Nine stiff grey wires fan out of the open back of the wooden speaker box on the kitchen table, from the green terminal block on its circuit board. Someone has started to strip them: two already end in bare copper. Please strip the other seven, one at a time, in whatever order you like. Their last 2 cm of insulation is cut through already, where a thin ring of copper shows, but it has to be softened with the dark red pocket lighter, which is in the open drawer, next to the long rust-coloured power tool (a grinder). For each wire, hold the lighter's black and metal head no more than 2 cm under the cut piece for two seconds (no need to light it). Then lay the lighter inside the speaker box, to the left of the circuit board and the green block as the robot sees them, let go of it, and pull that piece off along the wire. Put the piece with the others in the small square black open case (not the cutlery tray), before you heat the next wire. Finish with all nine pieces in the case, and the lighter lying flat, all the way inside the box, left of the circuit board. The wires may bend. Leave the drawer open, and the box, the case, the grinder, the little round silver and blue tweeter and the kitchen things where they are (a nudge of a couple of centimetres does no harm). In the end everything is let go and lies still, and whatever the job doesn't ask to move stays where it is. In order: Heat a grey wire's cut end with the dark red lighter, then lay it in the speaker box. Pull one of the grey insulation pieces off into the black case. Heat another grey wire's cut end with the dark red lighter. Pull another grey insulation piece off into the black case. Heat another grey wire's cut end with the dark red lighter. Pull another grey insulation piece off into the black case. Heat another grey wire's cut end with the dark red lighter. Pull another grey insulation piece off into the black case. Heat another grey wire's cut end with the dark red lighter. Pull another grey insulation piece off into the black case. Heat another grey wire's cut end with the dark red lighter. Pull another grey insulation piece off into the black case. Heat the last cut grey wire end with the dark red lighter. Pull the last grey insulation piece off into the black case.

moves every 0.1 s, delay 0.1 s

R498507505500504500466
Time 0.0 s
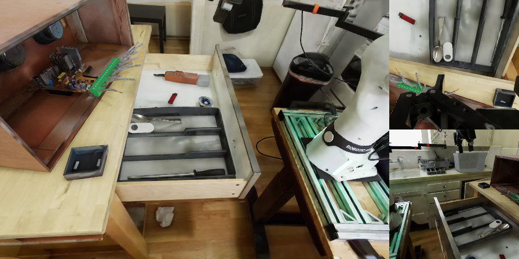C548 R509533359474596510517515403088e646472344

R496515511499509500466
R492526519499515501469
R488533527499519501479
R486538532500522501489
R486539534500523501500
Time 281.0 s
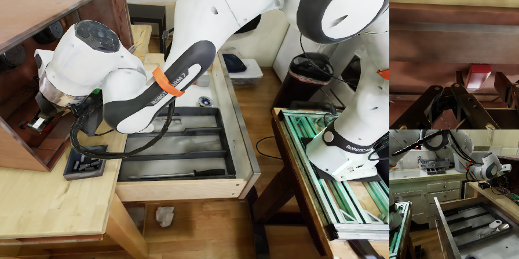C548 R400599336431572505493500400046e551515342

R534473499
R543463502
R551455506
R555449511
R557446514
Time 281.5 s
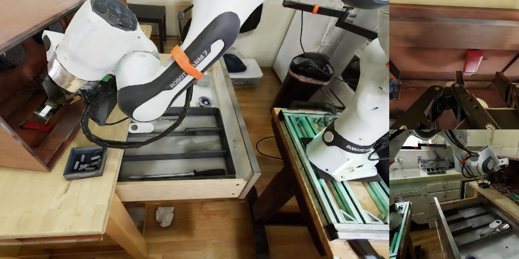C548 R410587337430571505493500400046e559502342

R559450521500502497481
R560455528500502495481
R556471534501502492484
R550483537501502490494
R543492535500502490500
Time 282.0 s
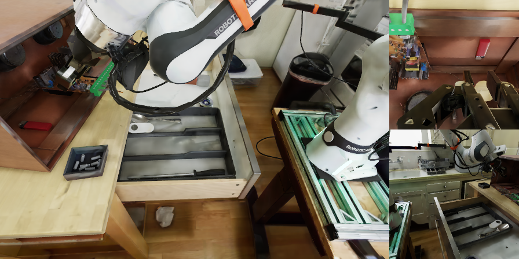C548 R428570346432573507490499401027e576484346

R537499535500503490500
R533502536499503489500
R530504536499503489500
R529503537499503489500
R527502535499503490500
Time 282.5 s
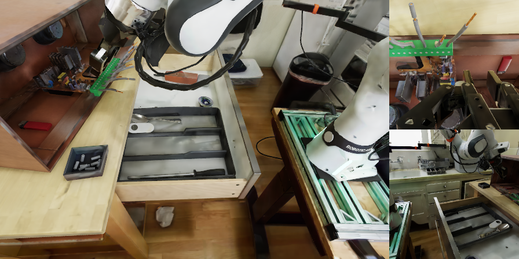C548 R441569360441580509484500401027e586478349

R524501532499503491500
R519500524499502493500
R515499519499501493500
R513499515498501494500
R510499513498500495500
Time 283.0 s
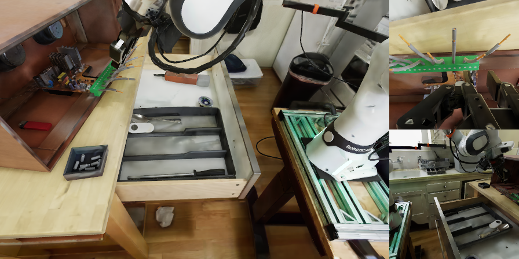C548 R450571372449585511480501402027e591476351

R508498511499500496500
R506498510499500496500
R504498507499500496500
R504498506499500497500
R503497507499500497500
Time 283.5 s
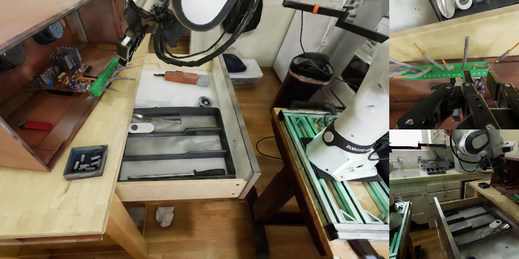C548 R453571376452587511479501402027e592476351

R504498508499500497500
R503497507499500497500
R502497505
R500497502
R499497501
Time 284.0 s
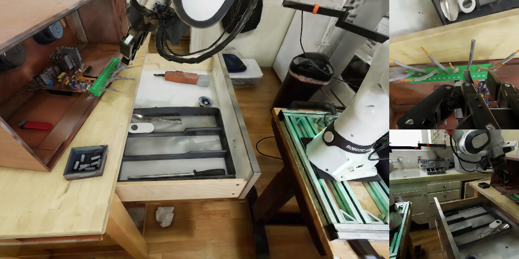C548 R455571378453588511478501403027e593475351

R499497500
R499497500
R498497501
R497497501
R496497501
